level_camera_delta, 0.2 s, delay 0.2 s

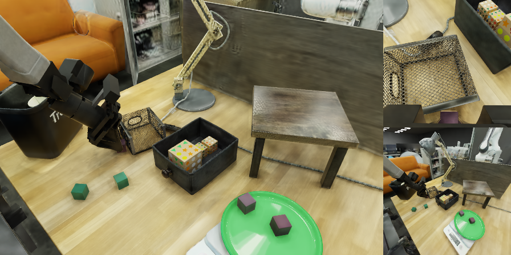R -205 451 521, 67 72 19, 28 -1 -96, 22. Camera 468, -1 60 80, 100 2 0

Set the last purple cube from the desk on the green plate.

R501428444498500501486
